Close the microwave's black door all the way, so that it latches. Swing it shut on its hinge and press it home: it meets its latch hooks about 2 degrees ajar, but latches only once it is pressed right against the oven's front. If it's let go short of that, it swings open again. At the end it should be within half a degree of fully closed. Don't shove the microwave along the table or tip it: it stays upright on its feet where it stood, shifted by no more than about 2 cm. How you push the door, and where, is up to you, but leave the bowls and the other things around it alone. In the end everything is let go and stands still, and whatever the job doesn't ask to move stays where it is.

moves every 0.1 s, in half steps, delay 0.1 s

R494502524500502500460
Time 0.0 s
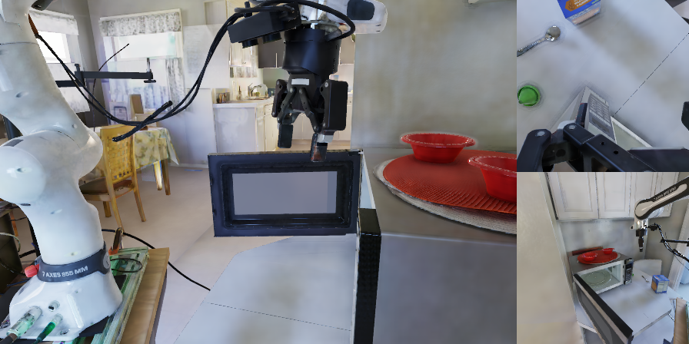C517 R518531359488599496459499591089e408453386

R489502546499506498460
R480504585499512498460
R471504614499516496460
R462504637498522494460
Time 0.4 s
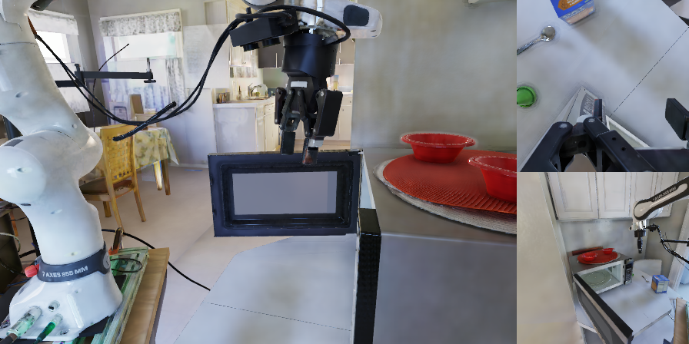C517 R517532365487599495461499592059e407453387

R455504648498526491460
R452504651499530490460
R454506650498532488467
R455506648498536488478
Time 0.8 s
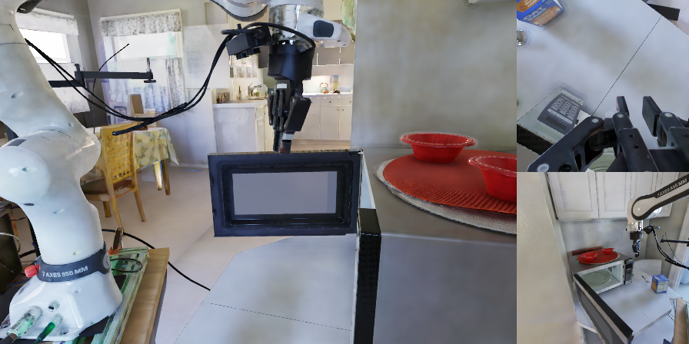C517 R513533387488599494471502596017e401453389

R457508647498538488488
R458508646498540488500
R460510644498540488500
R462510643497542487500
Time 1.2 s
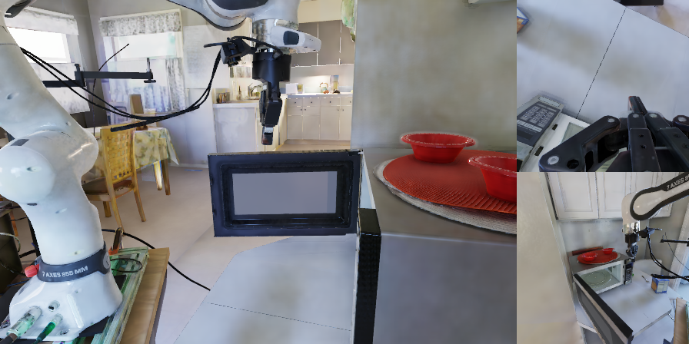C517 R507534410491599493488506599000e396454391

R462508643497542487500
R463508645498544488500
R463508645498544488500
R464508643499544490500
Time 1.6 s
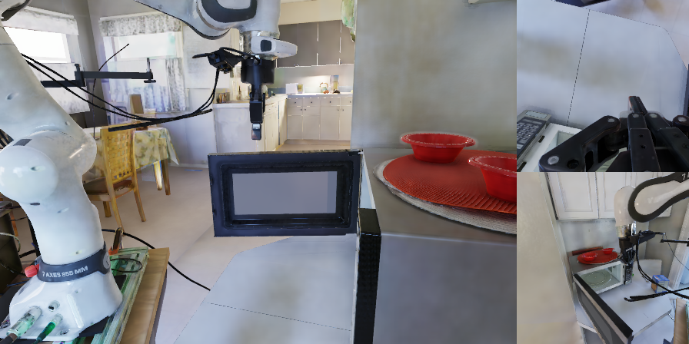C517 R501536432494599491508509599000e394454393

R468508645498542491500
R471508648499542493500
R478506653498540494500
R479506657499540496500
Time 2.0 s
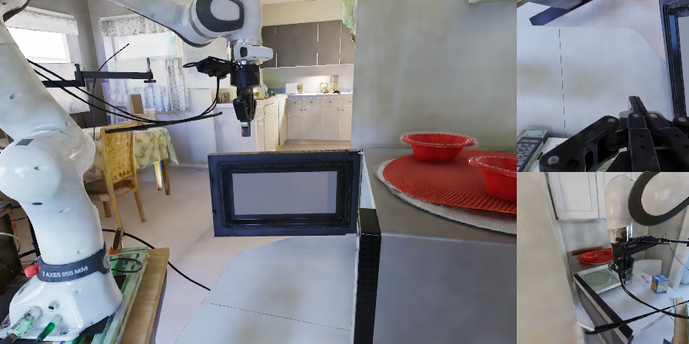C517 R494537452498599489528511595000e395454397

R480506659499538496500
R480508659499536496500
R482508657499536496500
R484524650497532497500
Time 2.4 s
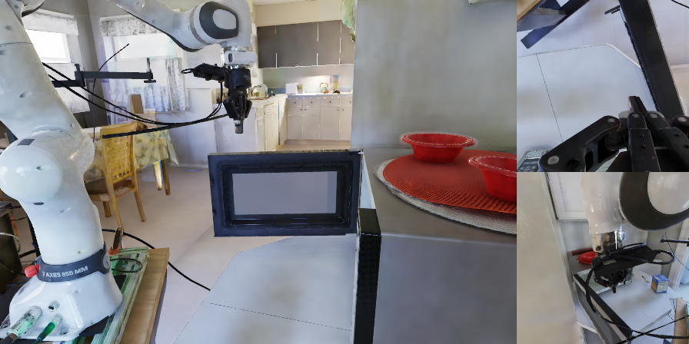C517 R488539475499599488545511589000e403454401

R484542645497530497500
R489574617499526498500
R494598592499524498500
R501608557500516500500
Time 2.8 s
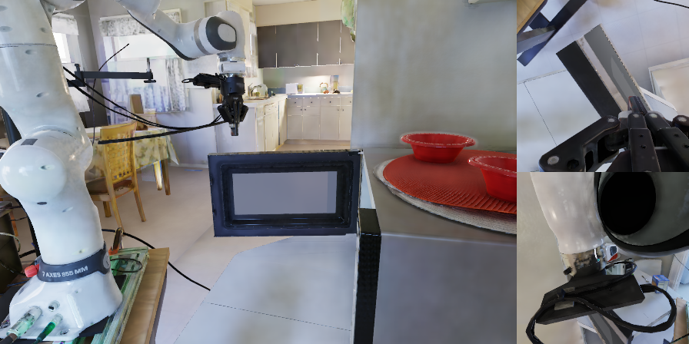C517 R484546493500599486556511582000e415455407

R505608530500510500500
R505594512500506500500
R504580499
R503550497
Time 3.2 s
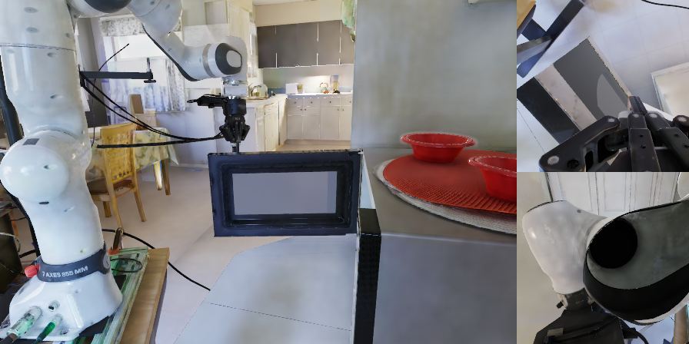C517 R484562498498599486560513579000e424457411

R503524497
R504506499500504494500
R506500500500504494500
R504498499500502494500
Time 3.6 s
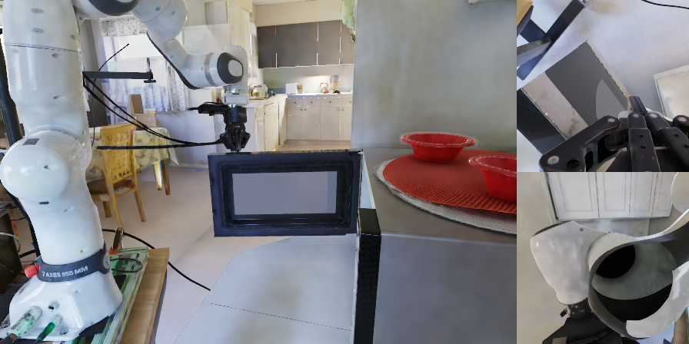C517 R483567498497599486560513579000e426458412

R504498499
hold
hold
R502498496
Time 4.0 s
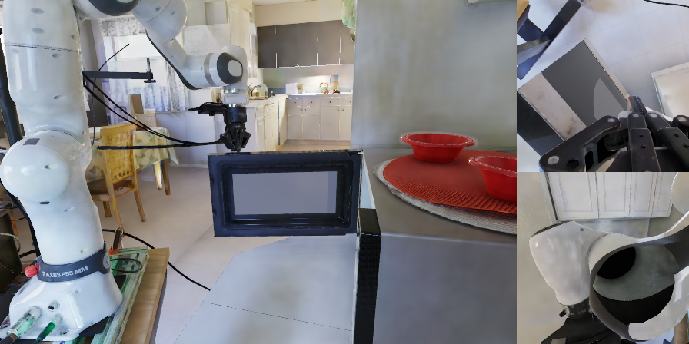C517 R484567498498599486561512579000e426458412

R500498494
R499498496
hold
hold
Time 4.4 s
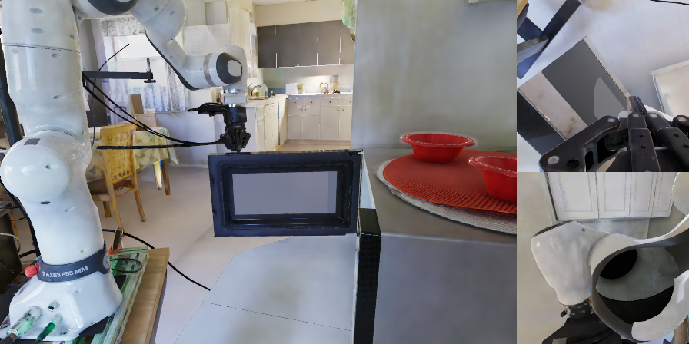C517 R484567498499599486561512578000e426458412

hold
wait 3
R497500484
R494500465500498500500
R492500444500496500500
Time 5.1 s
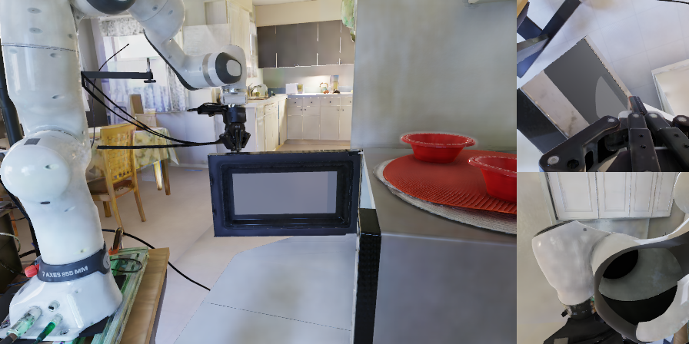C517 R484567497500599486561512578000e424457411

R487498429502492499500
R489496413503490500500
R491494397503490500500
R499494375503490500500
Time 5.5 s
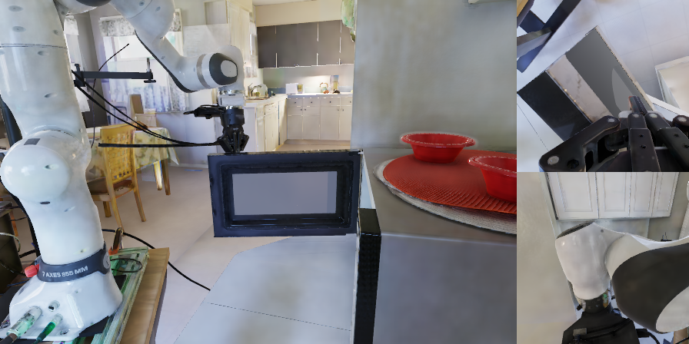C517 R483567488501599485560511579000e417455408

R504496360503488500500
R511498349503486497500
R514498344503486497500
R516498342503484497500
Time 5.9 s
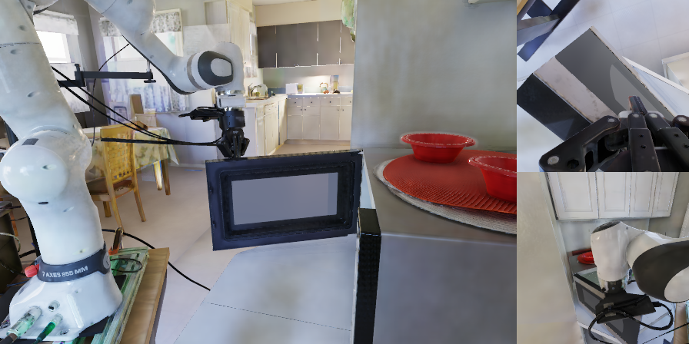C517 R485567469503599485557511581000e405454402

R517498344503482497500
R521498346506480498500
R524498349506480498500
R532498352505480496500
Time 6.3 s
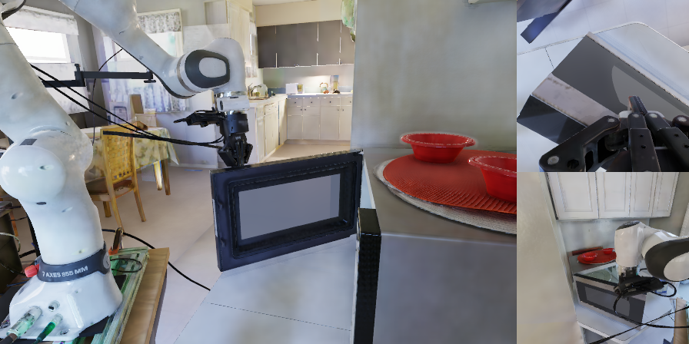C517 R490567445506599486552509585000e393454395

R539498354500482494500
R550498355496480493500
R558498356494480490500
R571498358492480488500
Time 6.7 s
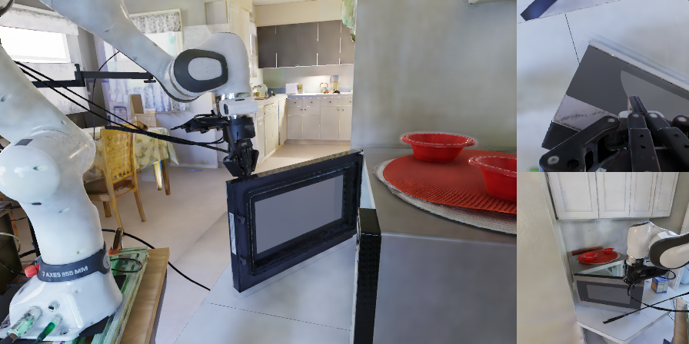C517 R496566424510599488546506588000e387455392

R579498362491480487500
R589500370491480487500
R597502373491480487500
R609506384492480488500
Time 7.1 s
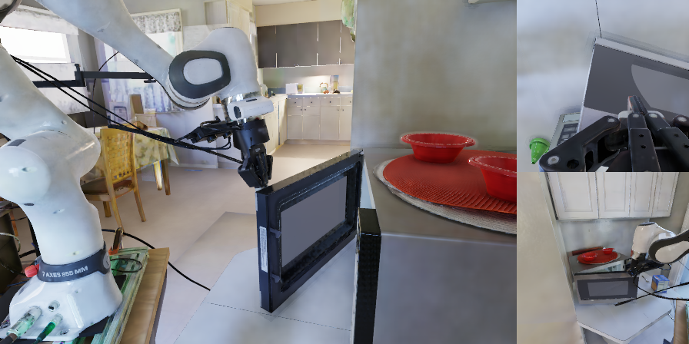C517 R507565404520597487540504591000e387455392

R618508389492480488500
R626508404495482491500
R629508414496482493500
R620508432496484495500
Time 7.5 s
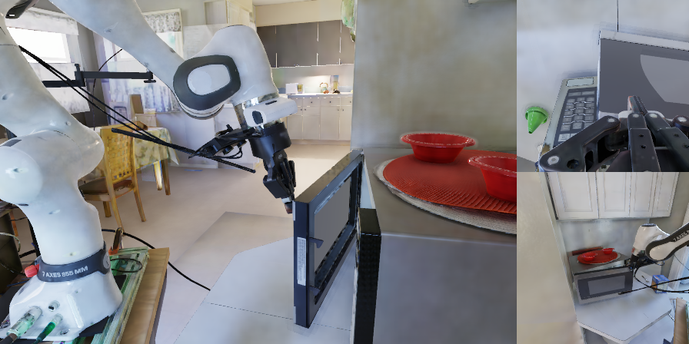C517 R521565389530595488534501594000e396454391

R611510445496486498500
R594510459497488503500
R581510468498490501500
R569510476500490503500
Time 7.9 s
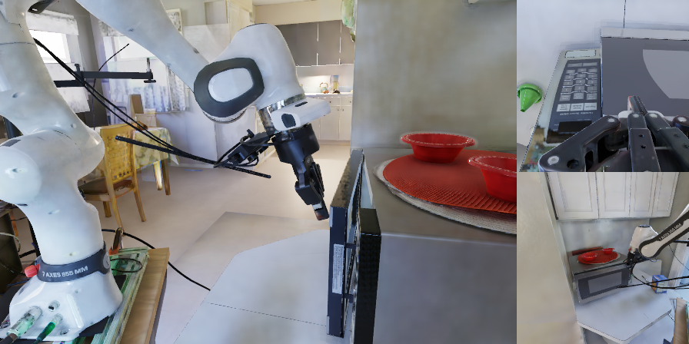C517 R534565381533594489530500595000e407453390

R557510480500492503500
R548508485500492503500
R542508488500492503500
R538508489501494504500
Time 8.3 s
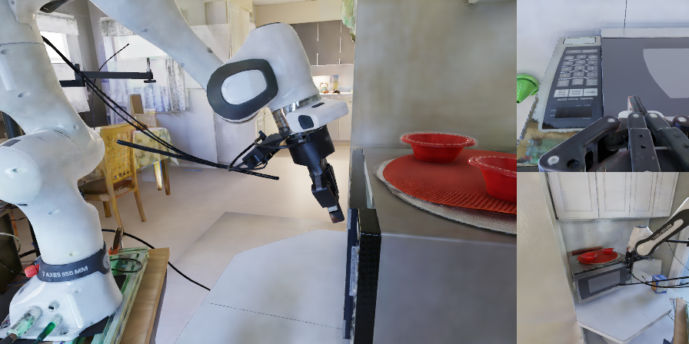C517 R539565379534594490528500596000e413453390

R536508490501494504500
R536508490500494503500
R539506490500494503500
R543506489500494503500
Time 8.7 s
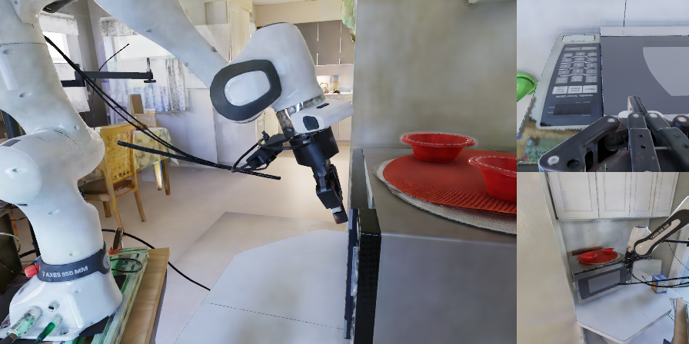C517 R541565379534594491527499596000e414453390

R545506488500494503500
R548506488500494503500
R549506487
R548506488
